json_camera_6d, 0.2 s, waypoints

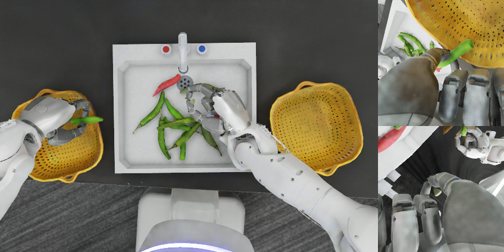R -5 -69 737, -92 -24 31, -20 97 15, 2, tips -41 -89 189, -40 -97 188, -24 -75 101, -4 -76 95, 16 -83 86. L -265 -15 741, 25 11 96, 2 -99 10, 9, tips -40 84 194, -40 100 193, -21 73 101, -1 75 98, 17 80 87. Camera 856, -1 2 -100
{"right": {"position": [-0.005, -0.069, 0.737], "rotation": [0.334, -0.072, 0.940, -0.199, 0.969, 0.145], "gripper": 0.002, "thumb": [-0.041, -0.089, 0.189], "index": [-0.040, -0.097, 0.188], "middle": [-0.024, -0.075, 0.101], "ring": [-0.004, -0.076, 0.095], "little": [0.016, -0.083, 0.086]}, "left": {"position": [-0.265, -0.015, 0.741], "rotation": [-0.969, 0.004, 0.246, 0.022, -0.994, 0.105], "gripper": 0.009, "thumb": [-0.040, 0.084, 0.194], "index": [-0.040, 0.100, 0.193], "middle": [-0.021, 0.073, 0.101], "ring": [-0.001, 0.075, 0.098], "little": [0.017, 0.080, 0.087]}}

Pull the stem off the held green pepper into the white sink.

{"right": {"position": [-0.005, -0.069, 0.737], "rotation": [0.334, -0.072, 0.940, -0.198, 0.970, 0.145], "gripper": 0.001, "thumb": [-0.041, -0.089, 0.189], "index": [-0.040, -0.097, 0.188], "middle": [-0.024, -0.075, 0.101], "ring": [-0.004, -0.076, 0.095], "little": [0.016, -0.083, 0.086]}, "left": {"position": [-0.336, 0.004, 0.767], "rotation": [-0.993, 0.097, 0.071, -0.088, -0.989, 0.122], "gripper": 0.009, "thumb": [-0.040, 0.085, 0.193], "index": [-0.040, 0.100, 0.193], "middle": [-0.021, 0.073, 0.101], "ring": [-0.001, 0.075, 0.098], "little": [0.017, 0.080, 0.087]}}
